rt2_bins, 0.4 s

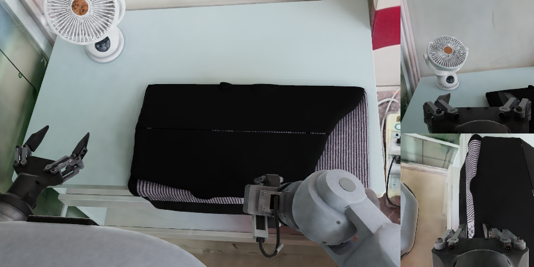R 319 -105 58, 34 46 -82, 93 -3 37, 31. L 387 234 196, 95 -16 -26, -17 -99 1, 90. Camera 15 -195 891, 46 21 -86, 11 -98 -18

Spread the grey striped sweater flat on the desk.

0 130 130 125 128 128 128 170 128 128 128 128 128 128 0
